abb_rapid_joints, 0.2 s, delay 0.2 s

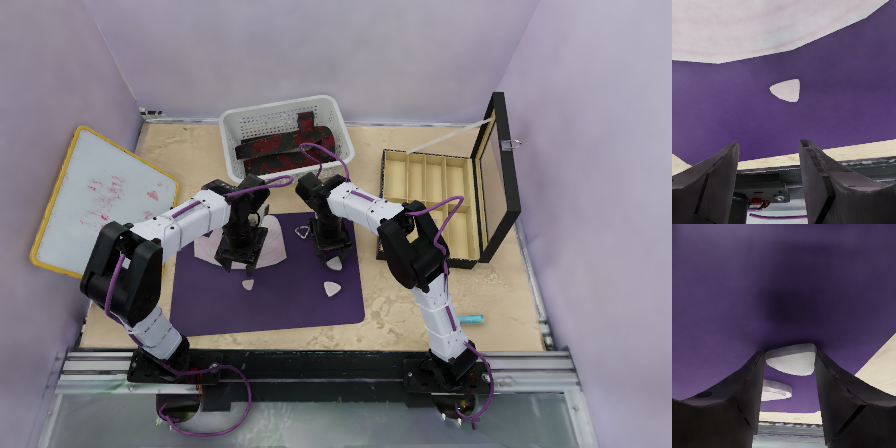R joints 41 129 98 -60 1 25, 287 -37 18, -1 -2 -100, 28 -96 1, 38. L joints -27 96 66 -60 -1 -18, 222 182 77, -1 1 -100, -16 -99 -1, 44. Camera -158 -18 990, 49 -2 -87, 3 -100 4
T_ROB_R: MoveAbsJ [41.3,128.6,98.3,-59.6,0.6,25.1], vmax, fine, tool0;
T_ROB_R: g_MoveTo 37.7;
T_ROB_L: MoveAbsJ [-26.7,95.9,65.8,-60.2,-0.7,-18.1], vmax, fine, tool0;
T_ROB_L: g_MoveTo 44.0;

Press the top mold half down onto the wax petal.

T_ROB_R: MoveAbsJ [41.3,127.8,101.3,-63.4,0.6,25.1], vmax, fine, tool0;
T_ROB_R: g_MoveTo 25.3;
T_ROB_L: g_MoveTo 43.9;
